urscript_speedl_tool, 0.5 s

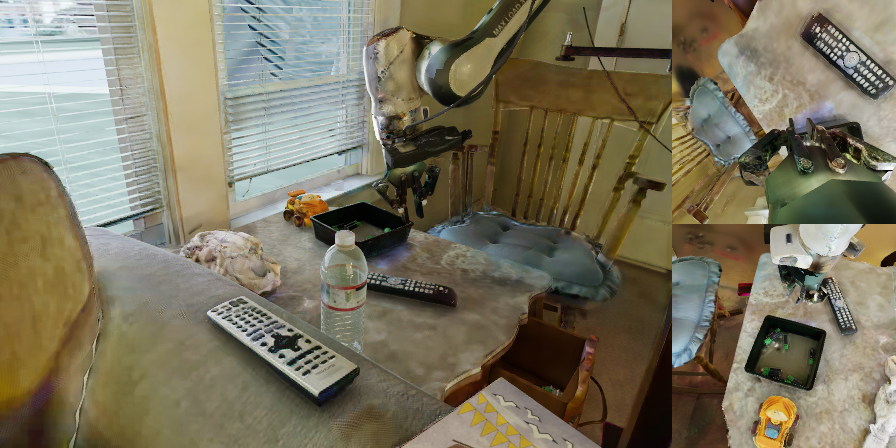R 160 347 858, 24 97 6, -93 24 -29, 28. Camera 449, 1 40 92, 100 -2 0

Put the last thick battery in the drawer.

speedl(in_tool([-0.116, 0.040, -0.021, 0.03, 0.08, 0.24]), a=5)
rq_move(173)
